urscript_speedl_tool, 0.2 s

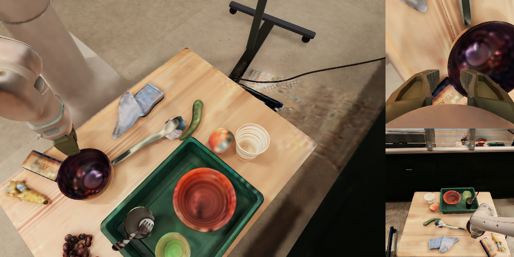R -319 609 262, 4 100 -7, 39 -8 -91, 66. Camera 719, 0 89 46, 100 0 0

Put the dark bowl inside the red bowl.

speedl(in_tool([0.000, -0.001, 0.007, 0.00, 0.00, 0.00]), a=5)
rq_move(150)
